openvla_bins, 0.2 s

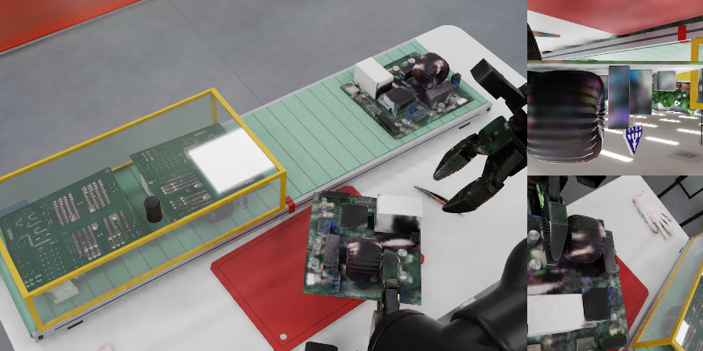R 265 40 1179, -71 60 37, 5 -47 88, 93. L 202 139 1219, 9 -74 67, -1 -67 -74, 24. Camera 1128, 0 -65 -76

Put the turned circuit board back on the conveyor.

111 142 124 133 137 125 255 128 128 128 128 128 129 1
